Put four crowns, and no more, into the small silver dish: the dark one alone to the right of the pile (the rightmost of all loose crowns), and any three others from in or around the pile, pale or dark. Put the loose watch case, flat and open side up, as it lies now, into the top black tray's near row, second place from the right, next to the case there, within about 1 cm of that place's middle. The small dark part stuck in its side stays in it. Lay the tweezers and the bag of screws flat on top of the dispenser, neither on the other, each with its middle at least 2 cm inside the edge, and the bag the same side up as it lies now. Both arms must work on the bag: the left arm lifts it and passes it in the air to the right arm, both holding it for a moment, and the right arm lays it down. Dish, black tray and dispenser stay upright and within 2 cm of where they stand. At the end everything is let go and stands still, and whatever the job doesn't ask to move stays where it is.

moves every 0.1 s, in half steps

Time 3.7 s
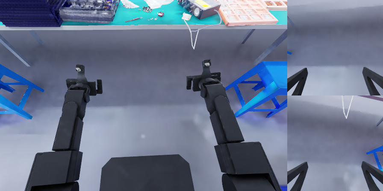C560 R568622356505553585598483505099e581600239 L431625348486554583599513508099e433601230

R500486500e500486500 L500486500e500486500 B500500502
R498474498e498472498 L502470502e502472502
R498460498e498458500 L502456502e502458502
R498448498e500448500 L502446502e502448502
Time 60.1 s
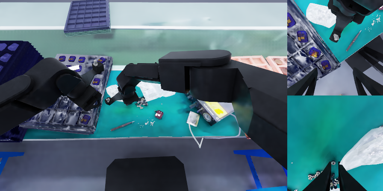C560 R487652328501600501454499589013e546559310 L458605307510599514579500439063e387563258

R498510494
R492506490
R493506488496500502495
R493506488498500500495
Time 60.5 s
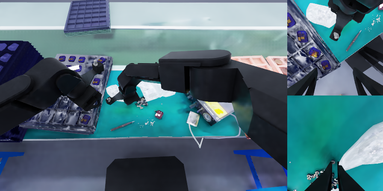C560 R488652328501600501454499589007e545559310 L458605307510599514579500439063e387563258

R492506490498500500495
R491506488498500502495
R493504488
R496504490
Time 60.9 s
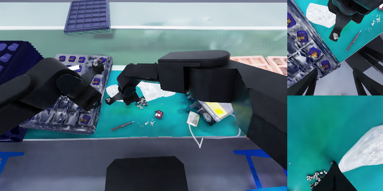C560 R487652328501600501454499589000e545559309 L458605307510599514579500439063e387563258

R496504490
R496504490
R496496490498500500508
R496488490
R496472492
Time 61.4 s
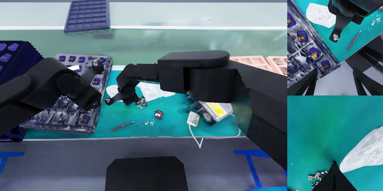C560 R487652327502600501454500589000e545560309 L458605307510599514579500439063e387563258

R498458498
R500462508
R513476523
R517484529
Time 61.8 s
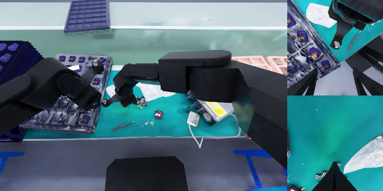C560 R485649324501600499453502588000e546559310 L458605307510599514579500439063e387563258

R513484525
R513484525
R511488521
R506494510
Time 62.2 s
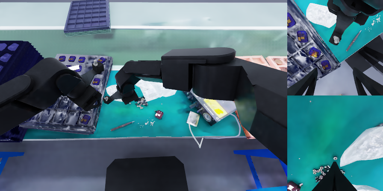C560 R486647327501600500454500589000e548558311 L458605307510599514579500439063e387563258

hold
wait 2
R500498500500500500514
R500498500500500500514
R500498500500500500510
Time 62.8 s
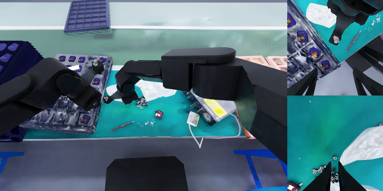C560 R486647327501600500454500589013e548558311 L458605307510599514579500439063e387563258

hold
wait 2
R506508504
R512514507
R516516509
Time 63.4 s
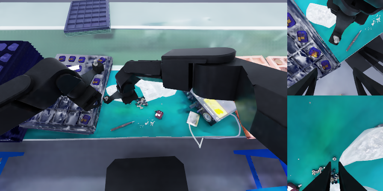C560 R486647327499600500454500589013e548558311 L458605307510599514579500439063e387563258

R516520507
R512524503
R510522498
R506524492
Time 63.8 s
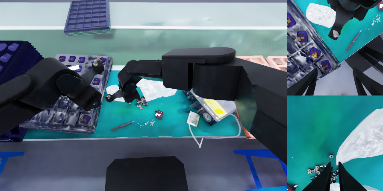C560 R488649329500600501455499589013e548558311 L458605307510599514579500439063e387563258

R501524488
R503526488
R497522486
R493516484
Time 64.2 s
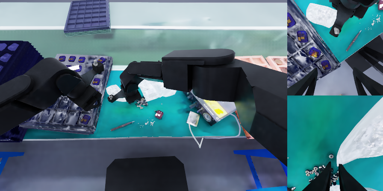C560 R489651330500600501456499590013e548559310 L458605307510599514579500439063e387563258

R489512483
R489510483
R489510483
R489510483
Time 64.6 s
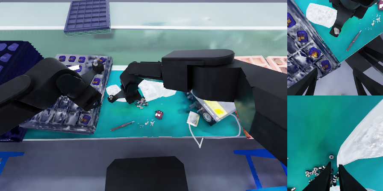C560 R489652330500600501456499590013e547559310 L458605307510599514579500439063e387563258

R489510483
R491506486
R496502494
hold
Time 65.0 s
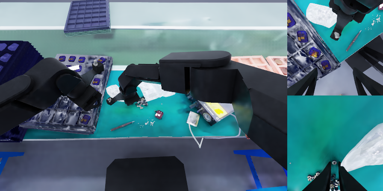C560 R488653328501600501454500589013e546560309 L458605307510599514579500439063e387563258

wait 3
R498502498
R496504498
R496504498
R498502498
R498502496
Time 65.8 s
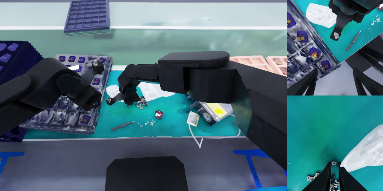C560 R488653328501600501454500589013e545560309 L458605307510599514579500439063e387563258

R498502496
R498502496
R498502496
R498502496
R498502496
R500502496500500500495
R500502496500500500495
R498502498500500502495
R498502498500500502495
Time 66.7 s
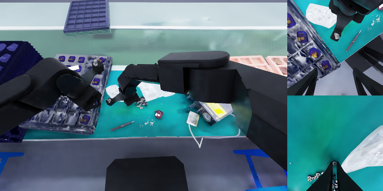C560 R488653328501600500453500588007e545560309 L458605307510599514579500439063e387563258

R500502498500502500495
R502502500500502500495
R500502500500502502495
R500502500500502500495
R502494500500502500508
R500486500
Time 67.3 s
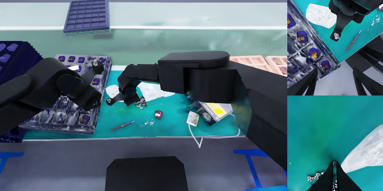C560 R488653328501600501454500589005e545560309 L458605307510599514579500439063e387563258

R500470498
R500456502
R504462510
R511476523
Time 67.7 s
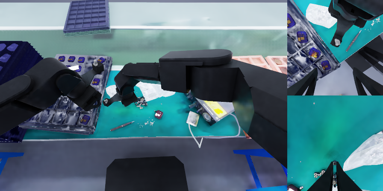C560 R486649325501600499452501588006e546559310 L458605307510599514579500439063e387563258

R515488521
R511490515
R511490515
R511490515
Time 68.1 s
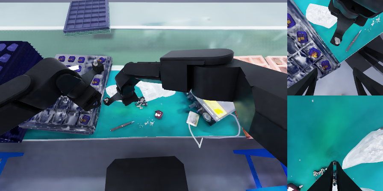C560 R486648326501600500453501588006e547559310 L458605307510599514579500439063e387563258

R509490514
R504492510
R500496502
hold
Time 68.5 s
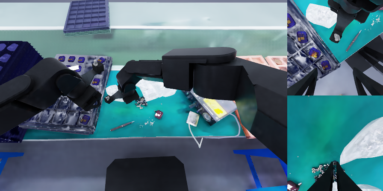C560 R487648327501600500454500589006e549558311 L458605307510599514579500439063e387563258

hold
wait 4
R526492493502508500500
R551486486504516500500
R573490477504518502500
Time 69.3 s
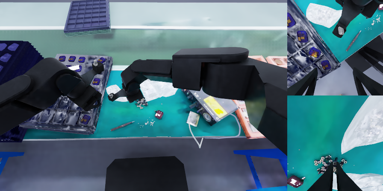C560 R492645329502600503460498592006e555558311 L458605307510599514579500439063e387563258

R570496463504518502500
R560496455502516504500
R556496455502514504500
R564498463504516502500
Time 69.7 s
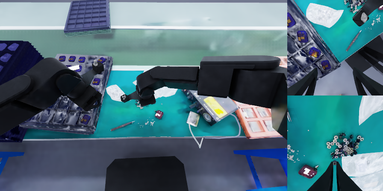C560 R508644324502600508477493597006e577562308 L458605307510599514579500439063e387563258

R568502465504518502500e586524464
R568502465504518502500e582524462
R566502465504518504500
R566500467506518502500
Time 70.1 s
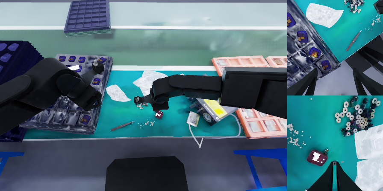C560 R523644320503599512492488599006e593565301 L458605307510599514579500439063e387563258

R567500469506518502500
R566502467504518502500
R568504467504518500500
R567502469506518500500
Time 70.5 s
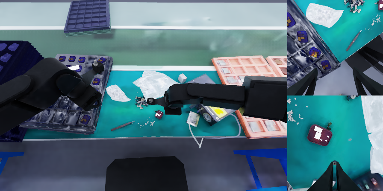C560 R537644316505598517507483598006e606565293 L458605307510599514579500439063e387563258

R568502467504518500500
R570502467504520502500
R569502471506520502500
R569502469506520500500
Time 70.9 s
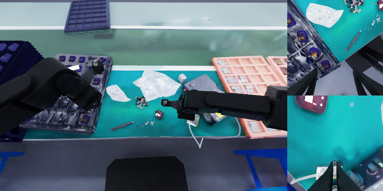C560 R550644312507598520520479596006e617564285 L458605307510599514579500439063e387563258

R567502469504518500500
R537502478502510500500
R535506484502510500500
R533510487504512502500
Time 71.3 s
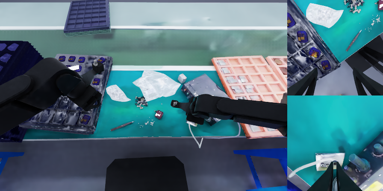C560 R560644309509597522531476592006e624563279 L458605307510599514579500439063e387563258

R545512482504512500500
R541512482502510498500
R519506487
R504512494
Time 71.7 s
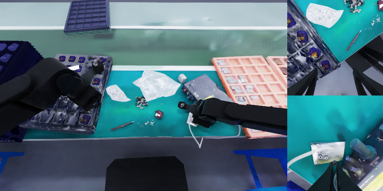C560 R567646307511597523537474589006e628561275 L458605307510599514579500439063e387563258

R502518498
R504522498
R506526498
R502524498
